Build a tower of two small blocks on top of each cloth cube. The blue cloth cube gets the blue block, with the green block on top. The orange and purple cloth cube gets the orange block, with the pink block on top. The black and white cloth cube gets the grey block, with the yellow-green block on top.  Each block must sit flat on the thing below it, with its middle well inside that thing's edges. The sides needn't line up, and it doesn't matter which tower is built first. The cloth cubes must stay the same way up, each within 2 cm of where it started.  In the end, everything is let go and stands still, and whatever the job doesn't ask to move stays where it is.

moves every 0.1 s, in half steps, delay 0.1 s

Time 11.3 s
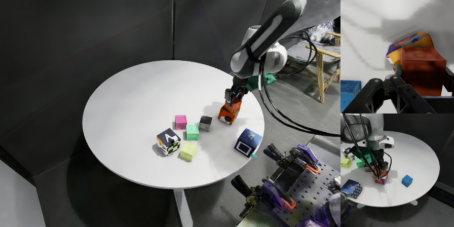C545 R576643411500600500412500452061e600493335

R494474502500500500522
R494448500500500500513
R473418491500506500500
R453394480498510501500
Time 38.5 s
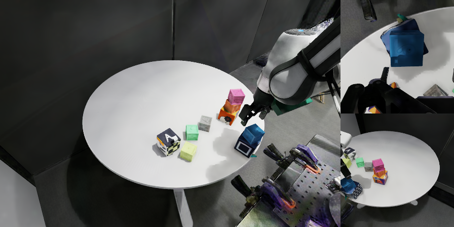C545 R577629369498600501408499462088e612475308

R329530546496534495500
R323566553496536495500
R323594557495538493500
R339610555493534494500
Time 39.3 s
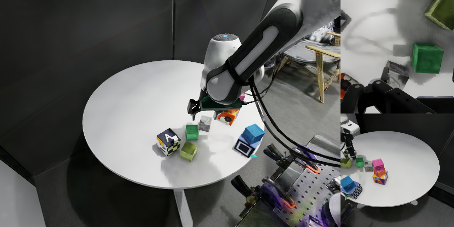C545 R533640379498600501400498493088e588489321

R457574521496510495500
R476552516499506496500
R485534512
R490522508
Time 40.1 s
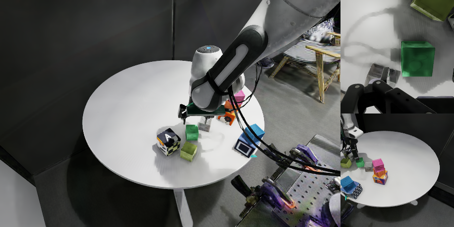C545 R526649382499600501400499498088e581498325

R501508502
hold
hold
R502496499
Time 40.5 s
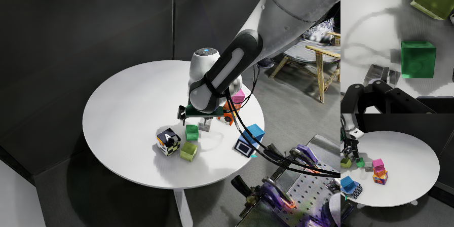C545 R525651382500600500400500498088e579500326

R501496497
R501496497
R501498497
R501496497
R501496497
R501496497
R501496497
R501498497
R501496497
R501496497
R501498497
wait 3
R495518504
R488536509
R485556512
R481576516
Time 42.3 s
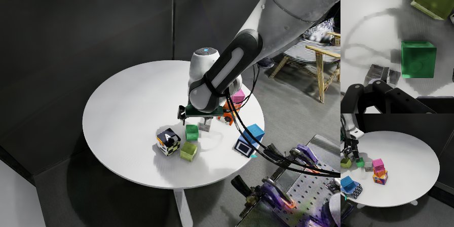C545 R526652382500600500400500498088e579501326

R488578509
R498574501
R499554503
R494536507
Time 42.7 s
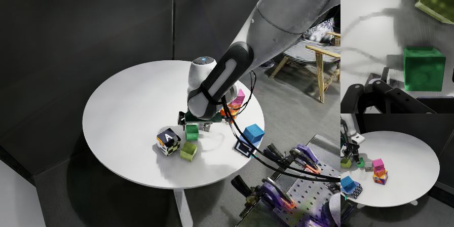C545 R526660381502600499400502498088e576505328

R489522511
R487514511
R487512511501498504460
R487512511501498504460
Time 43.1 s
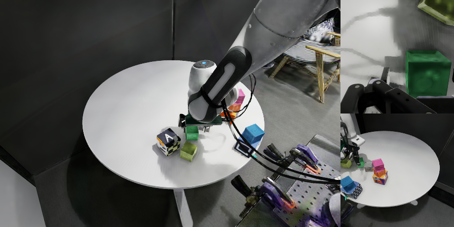C545 R527662381502600499400502498087e575507329

R489512511501500504460
R493512509501500502460
R497508508501500502460
R500504504500498500460
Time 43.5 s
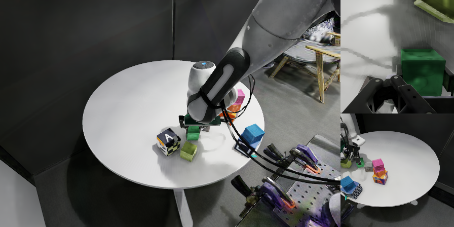C545 R525662382500600500400500499051e575508329

R501476504500498500460
R501448504500498500460
R511394500500498500460
R523346493
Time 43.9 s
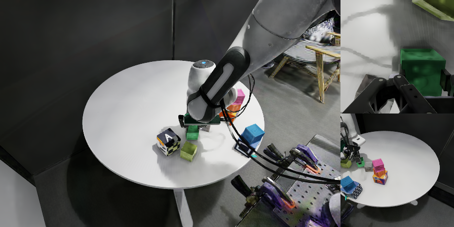C545 R524661383499600501400499499048e576506329

R558318479
R591308464
R638330445496496495490
R671354432496496495490
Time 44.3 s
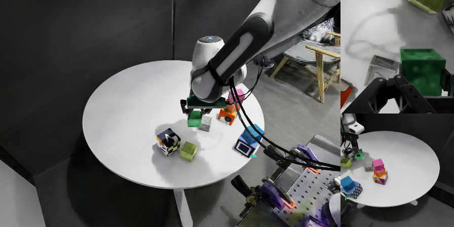C545 R527639384498600501400498499048e585493322

R696382425498496494490
R708400418498496494490
R707418414
R700432412
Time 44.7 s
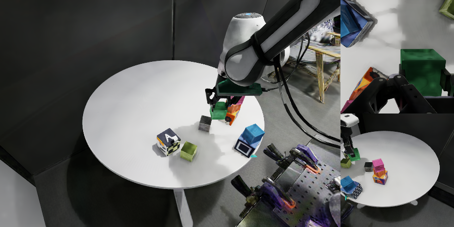C545 R552624379499600501400499500048e603479311

R680456418
R660478421
R618510434
R583536448
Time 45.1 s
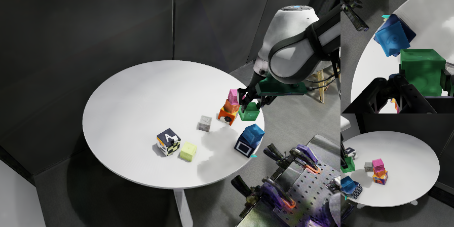C545 R577619372500600499400500500048e618472301

R547544462
R526546474
R515536483
R510528487
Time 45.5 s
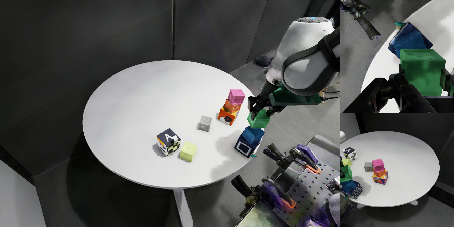C545 R584624367500600500400500499048e620472301

R506520489
R504516490
R504510490
R502506488
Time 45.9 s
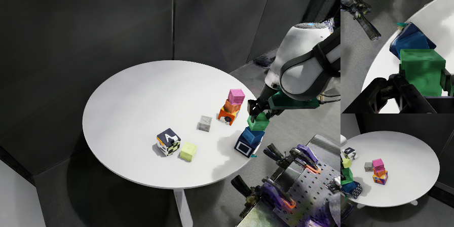C545 R585627367500600500400500499048e618472303

R502504488
R502502488
R502502488
R502502488
R501502491
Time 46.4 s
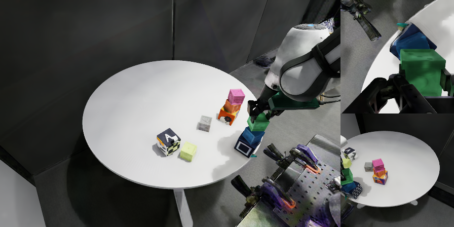C545 R585628367500600500400500498048e617472303

R502500493
hold
hold
hold
